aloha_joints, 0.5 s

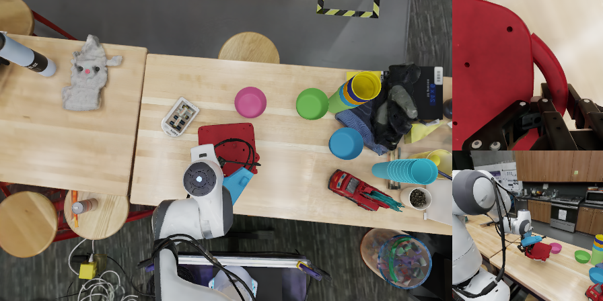R joints 1 -9 8 -150 1 140 -47, 419 65 113, -1 -1 -100, -82 57 1, 22. Camera 449 -3 963, 6 3 -100, -1 -100 -3
[0.018, -0.165, 0.139, -2.610, 0.021, 2.441, -0.824, 0.25]

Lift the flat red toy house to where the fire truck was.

[-0.076, -0.061, 0.042, -2.676, 0.003, 2.632, -0.910, 0.00]
